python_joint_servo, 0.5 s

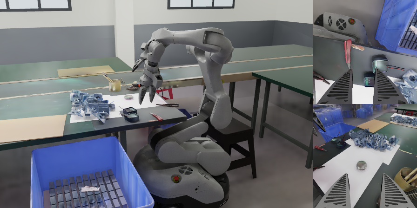R joints -149 -46 98 -132 59 -47 57, 326 -404 169, 60 43 -67, 58 -81 0, 94. L joints -57 55 114 -122 101 -64 33, 435 103 118, 8 -29 -95, 97 24 1, 63. Camera 921 1627 682, -32 -88 -34, -94 34 0
right.servo_j([-2.593, -0.807, 1.702, -2.305, 1.022, -0.819, 0.999])
right.gripper.move(0.094)
left.servo_j([-0.989, 0.953, 1.982, -2.130, 1.764, -1.121, 0.576])
left.gripper.move(0.063)

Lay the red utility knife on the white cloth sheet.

right.gripper.move(0.095)
left.servo_j([-0.998, 0.826, 2.058, -2.260, 1.517, -1.163, 0.274])
left.gripper.move(0.052)
